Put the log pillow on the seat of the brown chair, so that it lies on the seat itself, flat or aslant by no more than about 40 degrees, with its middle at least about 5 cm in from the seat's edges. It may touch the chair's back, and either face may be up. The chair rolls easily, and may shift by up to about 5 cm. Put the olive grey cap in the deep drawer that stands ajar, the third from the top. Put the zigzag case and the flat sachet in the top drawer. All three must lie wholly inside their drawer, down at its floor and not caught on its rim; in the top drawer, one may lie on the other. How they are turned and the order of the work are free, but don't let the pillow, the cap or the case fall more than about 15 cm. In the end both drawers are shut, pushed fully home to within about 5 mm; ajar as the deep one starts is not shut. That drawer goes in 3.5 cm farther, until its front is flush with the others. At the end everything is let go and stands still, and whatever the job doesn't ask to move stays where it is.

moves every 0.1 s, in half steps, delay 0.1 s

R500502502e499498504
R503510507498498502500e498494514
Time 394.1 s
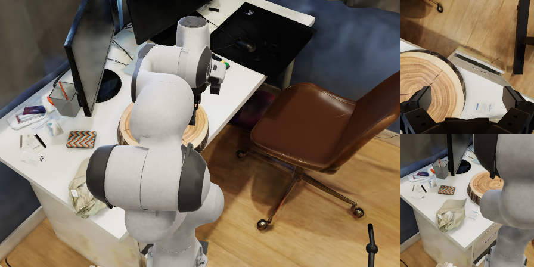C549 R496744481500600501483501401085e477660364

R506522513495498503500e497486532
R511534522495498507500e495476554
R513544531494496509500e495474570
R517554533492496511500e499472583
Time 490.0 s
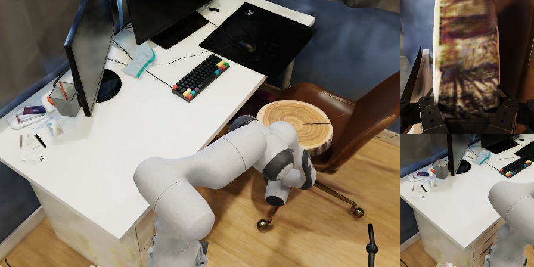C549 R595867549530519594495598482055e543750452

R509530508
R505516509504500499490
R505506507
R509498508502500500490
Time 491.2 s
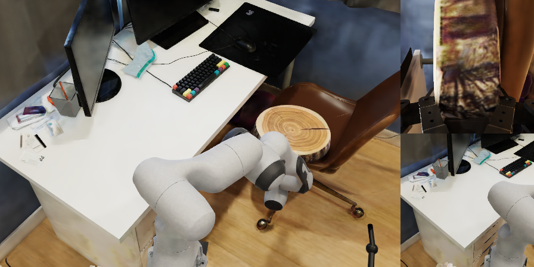C549 R596877550530519593495598481055e539761451

hold
hold
hold
R500502500498500502530
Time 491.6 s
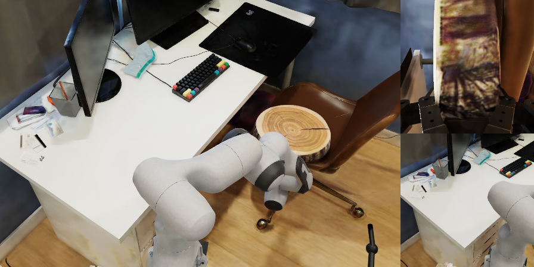C549 R596877550530519593495598481055e539762451

R500502500498500502530
R500502500498500502530
R504492503502500500524
R504492490502500500516
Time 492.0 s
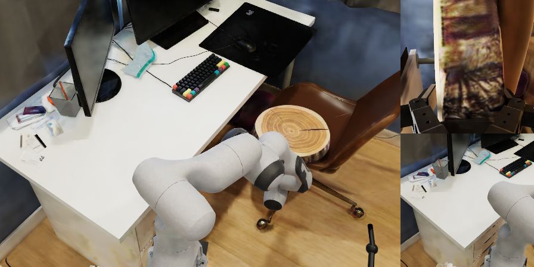C549 R595879550530522593494598479074e539761451

R496498477502500500507
R487498457
R481498444
R478486438
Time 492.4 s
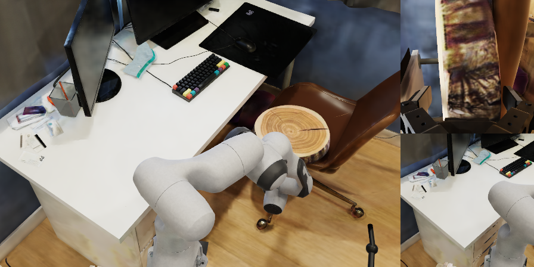C549 R594879543530521593494598480085e542757450

R478476440
R480458452
R484444461
R490426476
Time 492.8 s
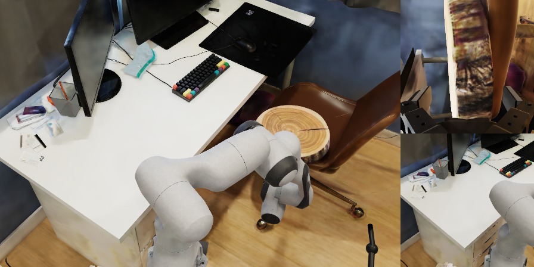C549 R591874533530521593494598480085e547748447

R490420484
R493450495
R492484499
R494508501
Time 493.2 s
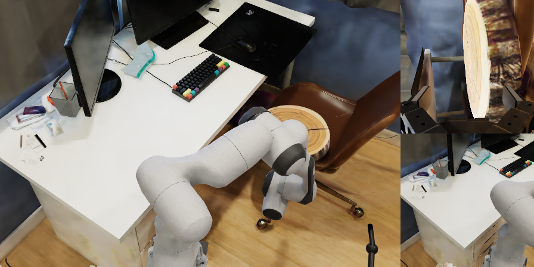C549 R590861530530521593494598480085e550734446

R498504502
R501496504
R500496502
hold
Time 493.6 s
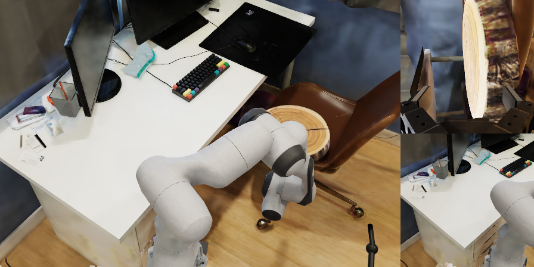C549 R590862530530520593494598480085e550735446

hold
hold
hold
hold
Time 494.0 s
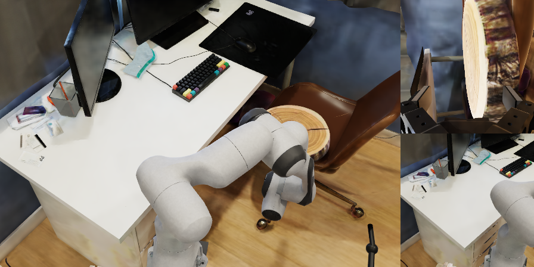C549 R589862530530520593494598480085e550735446

hold
hold
hold
hold
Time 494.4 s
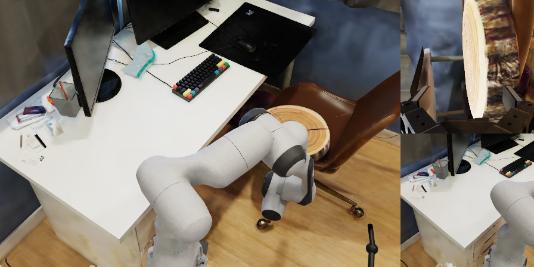C549 R589862530530521593494598480085e550735446

hold
hold
hold
hold
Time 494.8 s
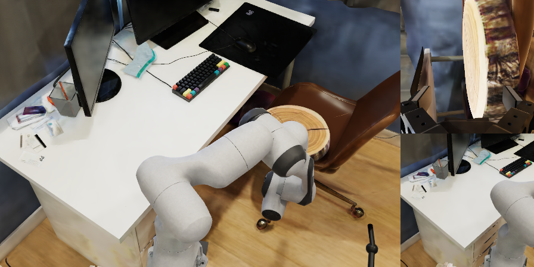C549 R589862530530520593494598480085e550735446

hold
hold
hold
hold
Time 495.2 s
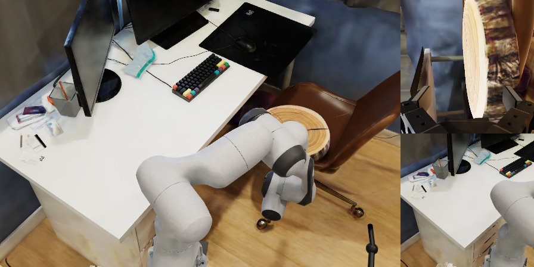C549 R589862530530520593494598480085e550735446

done
